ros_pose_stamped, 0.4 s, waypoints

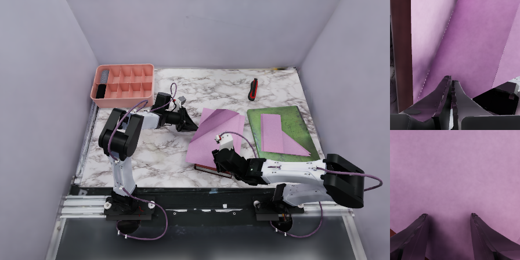R 186 -68 72, 73 33 -60, 42 -91 1, 40. L 324 31 95, 9 -92 -39, 4 -38 92, 0. Camera -175 52 946, 49 -2 -87, -1 -100 1
right_pose: {position: {x: 0.1861, y: -0.0681, z: 0.0722}, orientation: {x: -0.874, y: -0.193, z: -0.436, w: 0.091}}
right_gripper: {position: 0.0402}
left_pose: {position: {x: 0.3239, y: 0.0305, z: 0.0946}, orientation: {x: 0.831, y: 0.043, z: 0.025, w: 0.554}}
left_gripper: {position: 0.0000}

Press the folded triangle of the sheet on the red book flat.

right_pose: {position: {x: 0.1793, y: -0.0852, z: 0.0518}, orientation: {x: -0.886, y: -0.205, z: -0.412, w: 0.057}}
right_gripper: {position: 0.0397}
left_pose: {position: {x: 0.3248, y: 0.0335, z: 0.0935}, orientation: {x: 0.837, y: 0.063, z: 0.026, w: 0.543}}
left_gripper: {position: 0.0004}
